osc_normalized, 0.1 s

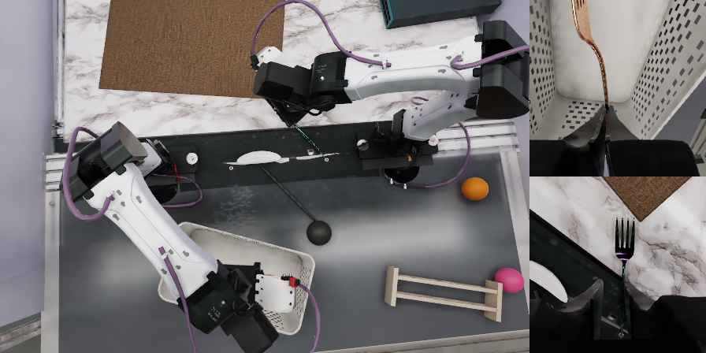R 83 -25 73, 29 29 -91, 64 -77 -4, 22. L -283 134 124, -5 -9 -100, -99 11 4, 3. Camera -176 42 849, 14 -1 -99, -8 -100 0

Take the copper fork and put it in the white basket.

[-0.002, 0.000, 0.003, 0.005, 0.000, 0.001, 0.50, 0.006, 0.001, -0.070, 0.000, 0.000, 0.000, 1.00]
